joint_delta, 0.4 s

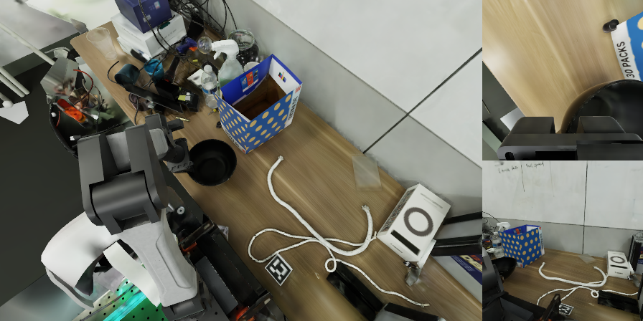R joints 68 127 70 -21 15 3, 182 329 64, 32 10 -94, 85 -46 24, 5. Camera 136 2 784, 26 32 -91, 77 -63 0

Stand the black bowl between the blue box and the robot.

R501545511537502489495
